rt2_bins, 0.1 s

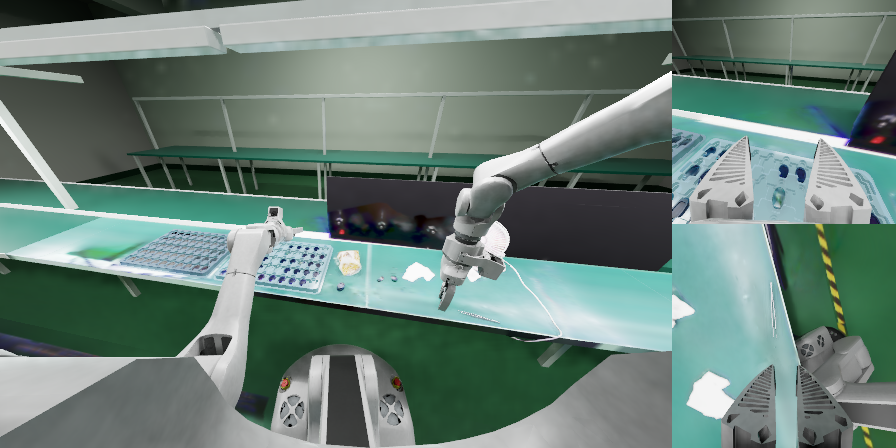R 174 -320 47, -1 -1 -100, -89 45 1, 38. L 512 237 111, 89 0 -46, 1 -100 1, 119. Base. Camera -237 25 570, 87 -1 -50, -1 -100 0

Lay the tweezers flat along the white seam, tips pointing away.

0 126 121 127 128 128 129 174 128 128 128 128 128 128 2 128 128 128
